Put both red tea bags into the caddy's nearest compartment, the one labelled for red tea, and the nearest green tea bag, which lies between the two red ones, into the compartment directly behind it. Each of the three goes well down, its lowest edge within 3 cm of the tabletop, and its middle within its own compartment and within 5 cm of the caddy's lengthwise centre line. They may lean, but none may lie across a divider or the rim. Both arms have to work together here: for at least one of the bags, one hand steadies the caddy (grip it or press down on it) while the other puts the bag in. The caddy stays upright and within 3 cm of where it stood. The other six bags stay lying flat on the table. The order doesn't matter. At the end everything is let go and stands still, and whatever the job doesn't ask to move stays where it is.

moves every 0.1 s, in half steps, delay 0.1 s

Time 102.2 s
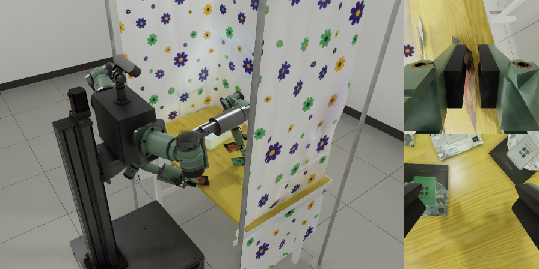C534 R556789636533594506521499402068e564681568 L492811604587549509451587495008e403780671

L518458503500500500494
L512476501
L503492500
hold
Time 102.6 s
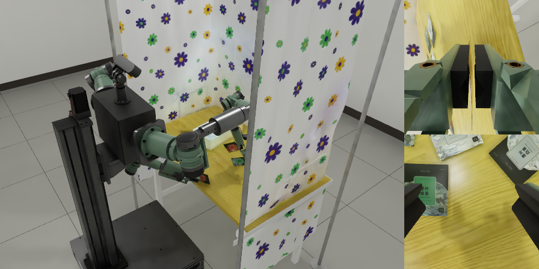C534 R556789636533594506521499402068e564681568 L494805604586550509451587495004e406779671

hold
L511498508
L520496517499500502497
L540490534498498503497
L557488548498494503497
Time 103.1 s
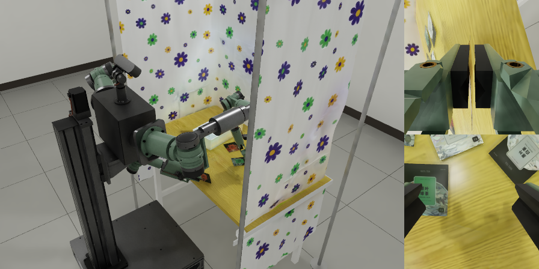C534 R556789636533594506521499402068e564681568 L497805607586551509450586495004e407778673

L578486563496492505497
L591484576497494508497
L590474584496492509497e561462549
L583468587495488511497e563458546
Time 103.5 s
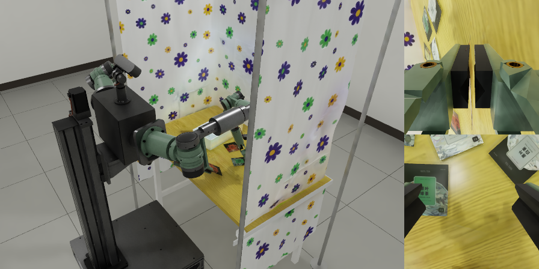C534 R556789636533594506521499402068e564681568 L514802621582556512445583490004e416773680

L567456592495486514498
L551446596493482517498
L533436601490478520498
L521428604490476525498e569434538
